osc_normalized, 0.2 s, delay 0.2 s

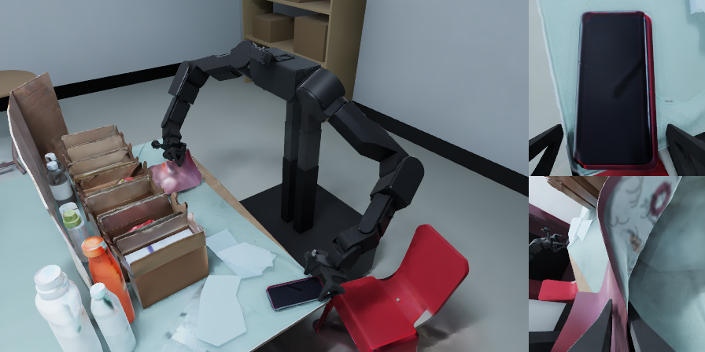R 439 -284 55, 26 89 -38, 46 -46 -76, 11. L 367 499 14, 55 -18 -82, -31 -95 0, 99. Base. Camera 903 992 893, -48 -67 -56, -81 58 0

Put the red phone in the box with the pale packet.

[-0.012, 0.001, -0.008, 0.001, 0.004, 0.004, 0.83, 0.000, 0.000, 0.000, 0.000, 0.000, 0.000, -0.99, 0.000, 0.000, 0.000]
